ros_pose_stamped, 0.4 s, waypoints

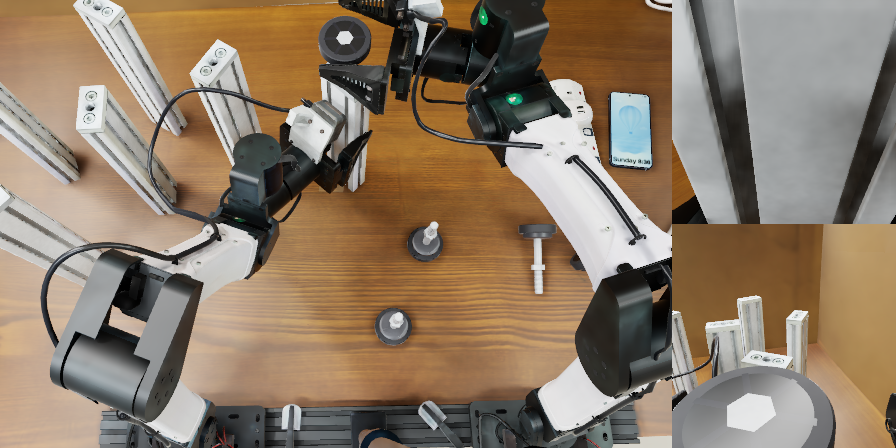R 427 30 370, 24 97 -1, 97 -24 -2, 94. L 418 17 179, 71 -68 -19, -69 -72 1, 61. Camera 28 32 911, 31 1 -95, -2 -100 -2
right_pose: {position: {x: 0.4274, y: 0.0296, z: 0.3699}, orientation: {x: -0.564, y: -0.434, z: -0.548, w: 0.439}}
right_gripper: {position: 0.0937}
left_pose: {position: {x: 0.4185, y: 0.0166, z: 0.1791}, orientation: {x: 0.715, y: -0.286, z: 0.590, w: 0.241}}
left_gripper: {position: 0.0606}

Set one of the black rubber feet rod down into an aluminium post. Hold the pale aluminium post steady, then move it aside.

right_pose: {position: {x: 0.4136, y: 0.0312, z: 0.3711}, orientation: {x: -0.456, y: -0.542, z: -0.443, w: 0.549}}
right_gripper: {position: 0.0936}
left_pose: {position: {x: 0.4187, y: 0.0168, z: 0.1791}, orientation: {x: 0.716, y: -0.285, z: 0.590, w: 0.241}}
left_gripper: {position: 0.0439}
